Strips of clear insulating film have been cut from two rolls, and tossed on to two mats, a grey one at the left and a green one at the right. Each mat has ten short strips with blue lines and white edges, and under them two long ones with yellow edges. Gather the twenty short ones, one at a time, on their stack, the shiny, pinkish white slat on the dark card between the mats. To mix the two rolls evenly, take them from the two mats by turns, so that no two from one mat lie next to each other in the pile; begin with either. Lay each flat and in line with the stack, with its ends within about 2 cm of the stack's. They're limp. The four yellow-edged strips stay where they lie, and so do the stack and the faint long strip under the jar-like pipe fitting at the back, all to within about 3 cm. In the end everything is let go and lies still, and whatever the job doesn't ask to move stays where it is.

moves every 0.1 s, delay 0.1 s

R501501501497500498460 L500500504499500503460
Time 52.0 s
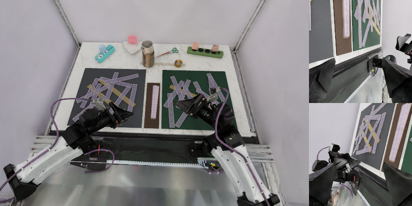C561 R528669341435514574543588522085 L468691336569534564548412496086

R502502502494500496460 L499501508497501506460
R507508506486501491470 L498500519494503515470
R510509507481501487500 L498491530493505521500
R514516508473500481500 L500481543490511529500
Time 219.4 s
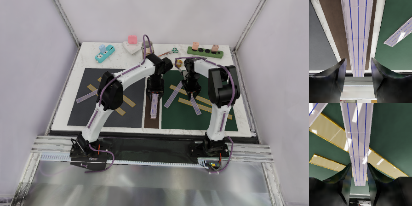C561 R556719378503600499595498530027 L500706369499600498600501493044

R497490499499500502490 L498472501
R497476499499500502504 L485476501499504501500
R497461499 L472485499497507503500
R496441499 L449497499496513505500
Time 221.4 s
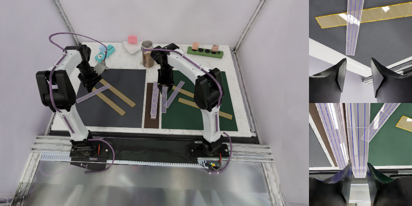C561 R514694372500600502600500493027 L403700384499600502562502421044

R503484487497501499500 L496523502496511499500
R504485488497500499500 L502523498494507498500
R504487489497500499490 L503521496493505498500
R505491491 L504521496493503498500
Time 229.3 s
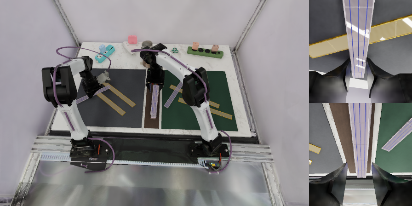C561 R504697379499600502599502488044 L401716382501600493553494415027

R577506513496529498500 L511416507506496501490
R578510518498531499500 L522416501505492501504
R566514517499528500500 L543430492503486501500
R554516515499524500500 L560443487502481501500
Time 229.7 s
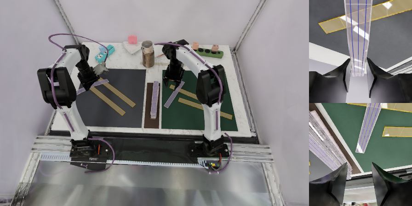C561 R529697383501600499591499459044 L405697385500600497556497417027

R535515510499517500500 L575460482502474501490
R521513506499511500500 L582469481503469501490
R509510501499506500500 L585474484505464501504
R504508498499503500500 L587476487507461500500
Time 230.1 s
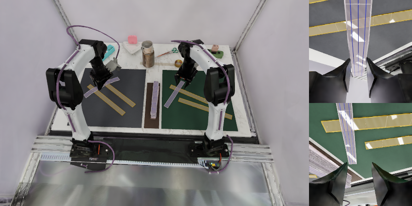C561 R539699387501600500584499446044 L429692379498600492570495429027

R501508496 L588478490508460500500
R501507495 L589483490506459500490
R501507495 L590489490504459500490
R501506495 L590494490503459500504
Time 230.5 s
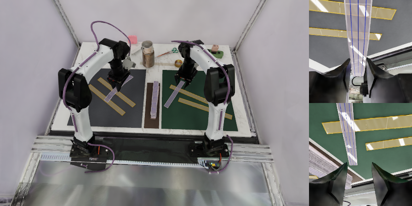C561 R539700387500600500584500446044 L456689374498600496588500452027

R501505496 L582495490503462499500
R501503498 L574493492504465499500
L556491495504471498500
L543490497504476498490
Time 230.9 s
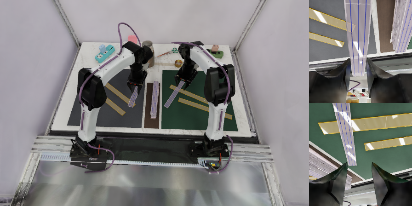C561 R539701386501600499584499445044 L480691370497600496597502478027

L524490500503483498490
L514489502503489498504
L509488503503493498500
L508488503504496498500
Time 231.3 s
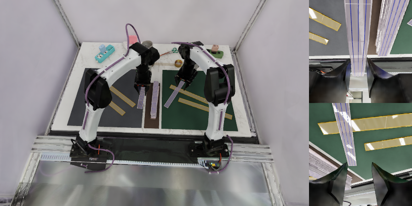C561 R539701386501600499584499445044 L484691369497600496599503490027

L508489504504497498490
L507490504504498498490
L506491505503498498504
L504495503
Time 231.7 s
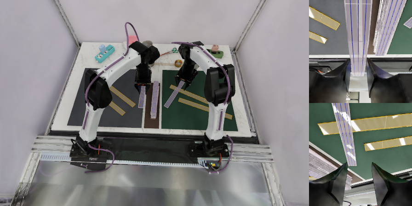C561 R539701386501600499584499445044 L485689370499600498600501493027

L502498501
hold
hold
L500501500501501500490
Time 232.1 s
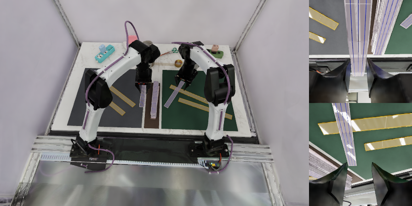C561 R539701386501600499584499445044 L486689370499600498600501493027

L500500501501500500504
hold
L504500500
L508500500501500500490
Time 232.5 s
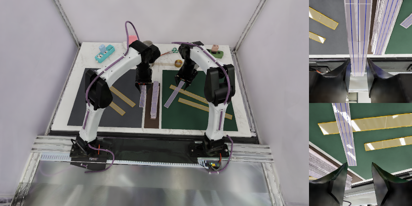C561 R539701386501600499584499445044 L486689370499600498600501493027

L520501499502500499490
L530502499502500498504
L534507498502499498500
L534511498
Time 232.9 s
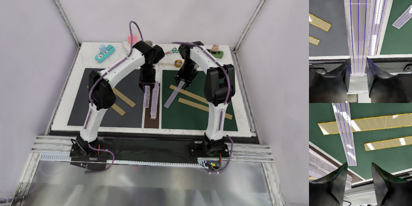C561 R539701386501600499584499445044 L494689370501600501600499492027

L523517498499498501490
L515520500498498502490
L505524500498498502504
L502524501
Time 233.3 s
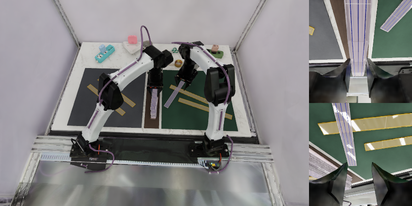C561 R539701386501600499584499445044 L500695368499600498600501492027

L500525502
L501524503501499499490
L504514505503499497490
L505508507504499496504
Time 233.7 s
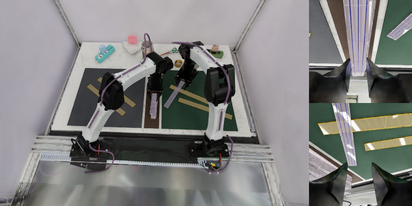C561 R539701386501600499584499445044 L499705367495600495600504492027

L504502506504499496500
L502500504503499497500
L501496503503499497490
L500496503503499498490
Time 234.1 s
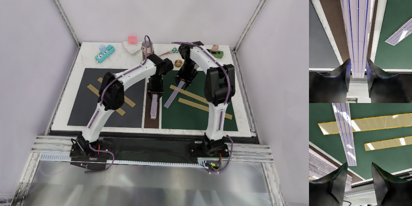C561 R539701386501600499584499445044 L500707368496600496600503493027

L500495503503499498504
L500495503502499498500
L500495503502499498500
L500495503502499498490
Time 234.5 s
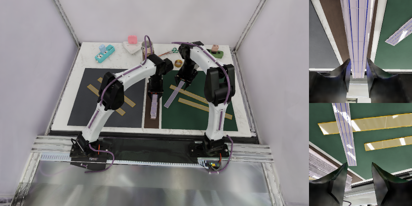C561 R539701386501600499584499445044 L500707368496600496600503493027

L500496503502499498504
L500496502502499498500
L500496502
L500496502502500499490
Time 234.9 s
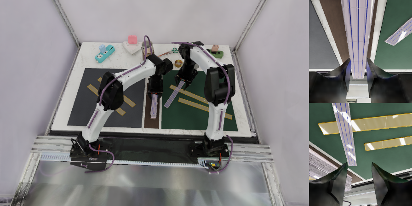C561 R539701386501600499584499445044 L500707368497600497600502493027

L500496502
L499497501501500500504
L498497501
L498498500
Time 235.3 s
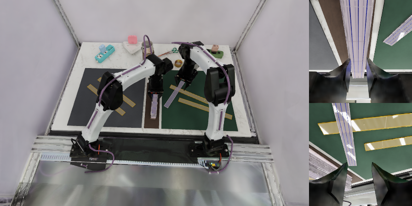C561 R539701386501600499584499445044 L501706368499600498600501493027

L498499500500500500490
hold
L499499500500500500504
hold
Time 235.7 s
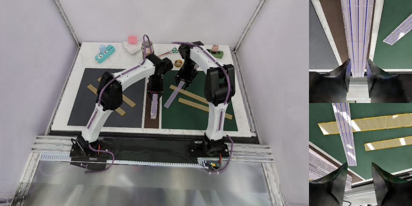C561 R539701386501600499584499445044 L501705368499600499600501493027

hold
hold
L499502500499500501540
L499502500499500501540
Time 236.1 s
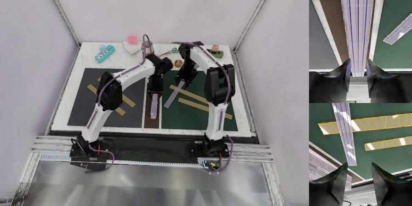C561 R539701386501600499584499445044 L501705368499600499600501493034

L500501501500500500540
L500501500500500500521
L501501500500500500517
L501501500500500500508
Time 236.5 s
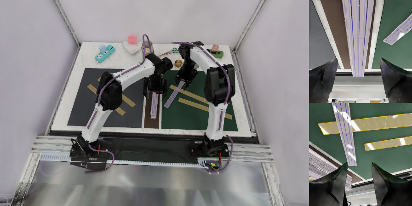C561 R539701386501600499584499445044 L500705368499600499600501494084

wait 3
L500496500
L501491500
R497500500 L499476500
R494500500 L498462499501501500500
R487506501 L486456495505502499500
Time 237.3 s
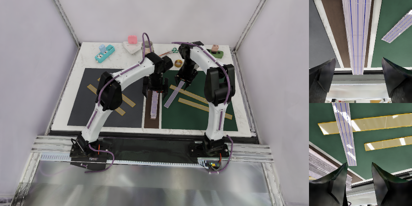C561 R539701386501600499584499445044 L502699370502600501600498494084

R480511501500499500500 L472458490507503500500
R476522502 L450469482515506499500
R474534502 L440470484524508494500
R481542502 L430480487535510490500
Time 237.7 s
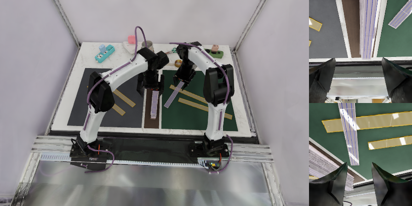C561 R535702386500600501584501446044 L488690362500600507600501491084

R488548501 L431484497543512486500
R493543502 L433493504548513486500
R494535503 L434496507549513488500
R494527503 L437496509549512491500
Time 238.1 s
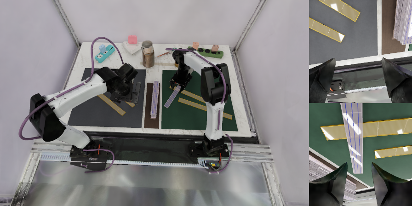C561 R533711386500600500584500446044 L460688353514590542598494480084

R495524501 L439494508548512493500
R495523499 L449492508542510496500
R496523498497499499500 L458492508536510498500
R496522497497499499500 L478493508525511500500
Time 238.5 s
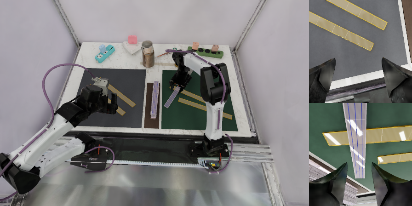C561 R533714387499600502584501445044 L438687351522561576597496476084

R496522497497499499500 L491498507516511502500
R497521496497499499500 L505499506508512502500
R497520496496499499500 L511499506505511501500
R497518496496499499500 L511498506503508500500
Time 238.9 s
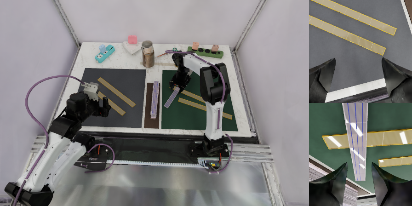C561 R532715387499600502584502445044 L434687351524553581596501471084

R497517496496499499500 L510499506503506499500
R497516496496499499500 L508499506503505499500
R497516496497499499500 L508499507503504499500
R497514496497499499500 L507498506502504499500
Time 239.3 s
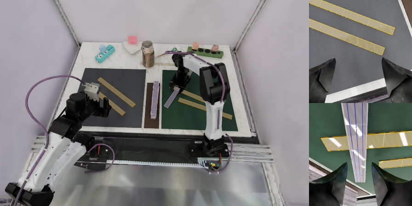C561 R532717387500600500584500445044 L435687352527552581595501468084

R497509497 L505498505502502499500
R497503499 L503499503
L501499502
hold
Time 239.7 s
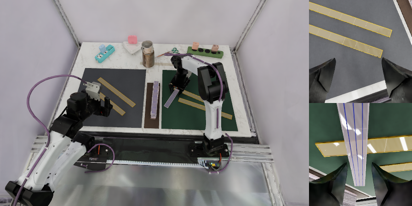C561 R532720386500600499584499446044 L436686353529551581594501466084

hold
hold
hold
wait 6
R499500500500500500476
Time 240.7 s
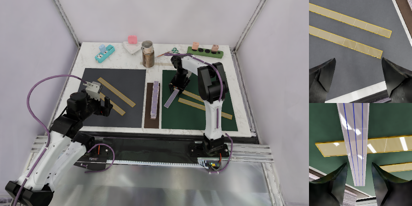C561 R532719386500600499584499446044 L436686353529550581594501466084

R499500500500500500476
R499500500500500500482
R499500500500500500493
R500500500500500500493
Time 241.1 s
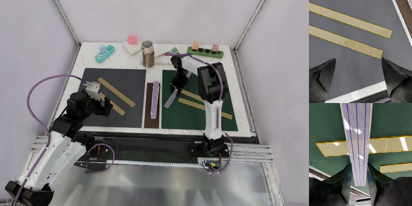C561 R532720386500600499584499446027 L436686353529551581594501466084

R500500500500500500493
R499500500500500500504
hold
R500495500
R500489500500500500490
R500475500
R499460501500500500504
R499441501
R499429499501499500500
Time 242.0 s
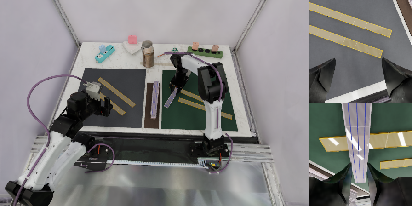C561 R531714387500600499585499447027 L436687353529551581594501466084

R495425487500494500500
R490425475499488499500
R479435459499477499500
R471443450500469500500
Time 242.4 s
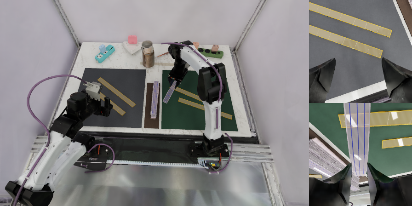C561 R526699386500600499589499454027 L436687353529551581594501466084

R471458448500466500500
R474469454501468501500
R486477470502477501500
R495481481502484502500
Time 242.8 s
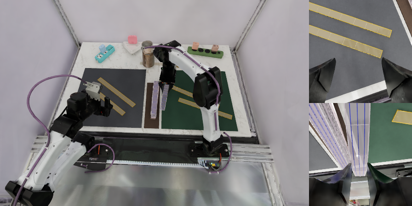C561 R513693372502600498599498485027 L436687353529551581594501466084

R504483490502491501500
R508484493501495501500
R509484495502498501500
R509484496
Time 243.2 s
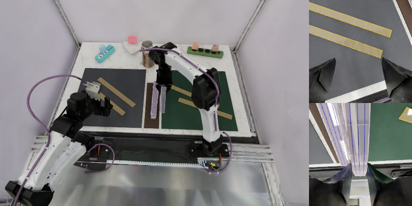C561 R512692370502600498600498492027 L436687353529551581594501466084

R509484496
R509483497
R508484497
R506489497
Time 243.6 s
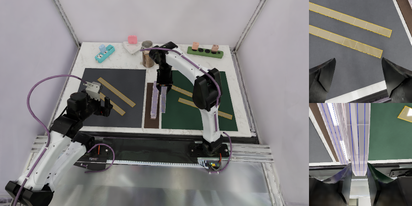C561 R513689369500600499600500493027 L436687353529551581594501466084

R504496499
R503503501
R501505502
R500505502
